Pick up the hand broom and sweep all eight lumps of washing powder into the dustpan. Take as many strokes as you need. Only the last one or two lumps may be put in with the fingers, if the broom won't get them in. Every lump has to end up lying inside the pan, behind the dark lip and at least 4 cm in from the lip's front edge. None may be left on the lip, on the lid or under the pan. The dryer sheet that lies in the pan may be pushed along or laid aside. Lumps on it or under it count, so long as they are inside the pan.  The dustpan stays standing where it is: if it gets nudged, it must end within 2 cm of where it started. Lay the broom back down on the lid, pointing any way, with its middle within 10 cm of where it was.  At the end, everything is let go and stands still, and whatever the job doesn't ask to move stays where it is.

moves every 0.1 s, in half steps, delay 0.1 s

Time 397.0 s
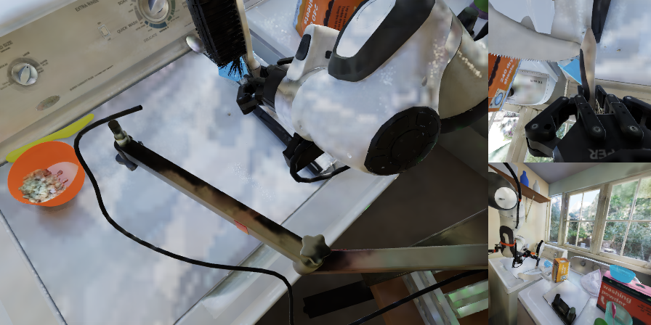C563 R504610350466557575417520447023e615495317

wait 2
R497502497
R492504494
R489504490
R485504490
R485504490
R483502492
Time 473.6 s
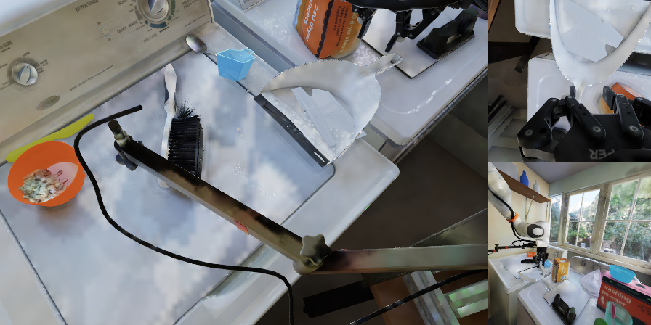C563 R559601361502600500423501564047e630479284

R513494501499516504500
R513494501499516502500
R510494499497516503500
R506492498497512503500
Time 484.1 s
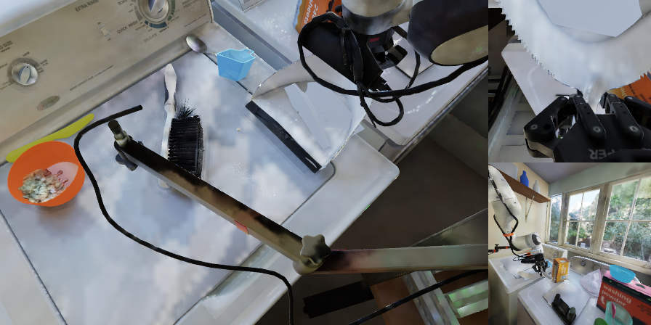C563 R562618367533589530434499575026e617484296

R489512505
R490510503
R495506503
hold
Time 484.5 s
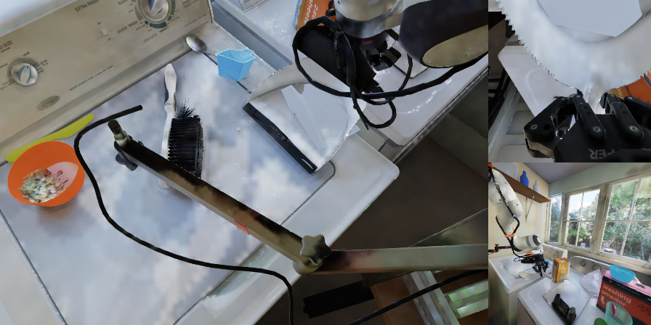C563 R561620368534589531434499575026e615485297

hold
R504496501
R504496499
R504496499
R504496499
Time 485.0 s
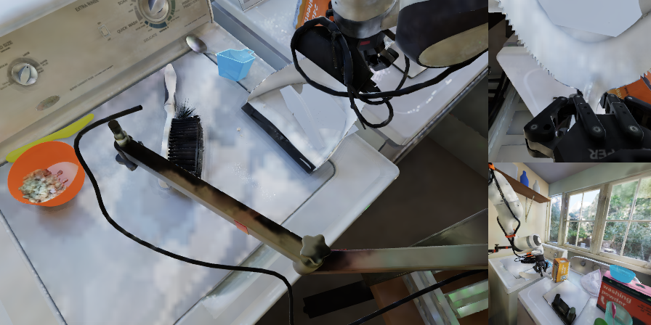C563 R560620368534589530434499575026e615486298

R504496499
R503496497
R501496498
R501496498
R501496498
R504498499
R504498499
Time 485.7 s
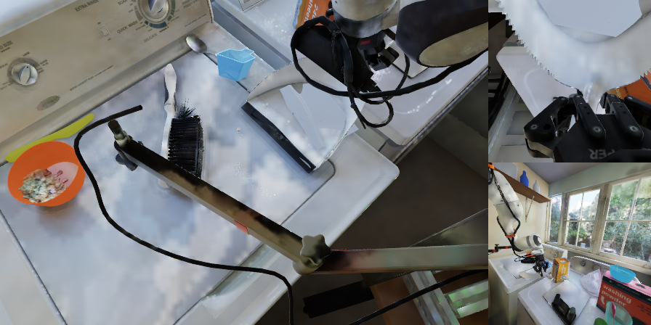C563 R560620368534589531434499575026e615486298

R503500497
R503500497
R503500497
hold
hold
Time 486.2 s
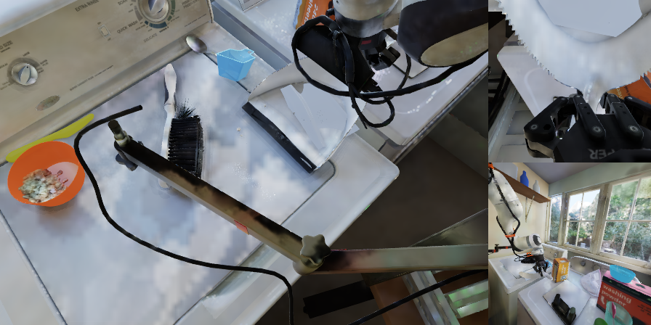C563 R561620368534589531434499575026e615485297

hold
hold
hold
R498502501500500500518
R498502501500500500518
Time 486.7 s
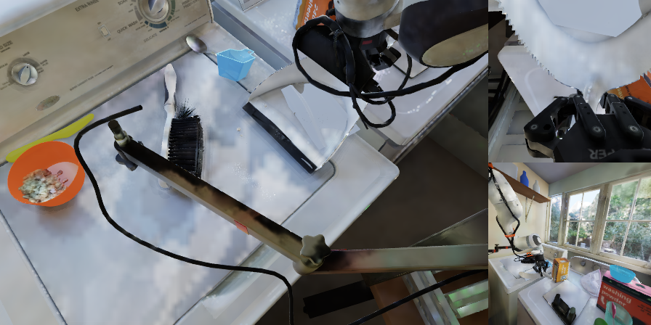C563 R561619368534589531434499575026e615485297

R498502501500500500518
R498502501500500500512
hold
hold
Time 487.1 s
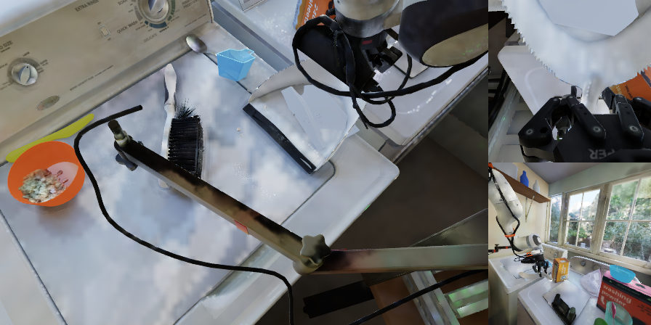C563 R561619368534589531434499575044e616485297

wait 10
R490478492
R481456484
R468436473497500503500
R459420461493500506500
